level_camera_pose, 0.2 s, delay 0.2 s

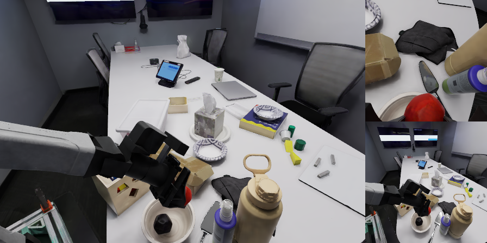R -28 435 302, 68 71 20, 49 -22 -84, 44. Camera 561, -2 52 85, 100 4 0
R493609326568571520549478416044

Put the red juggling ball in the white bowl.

R491624324567572519548478415039
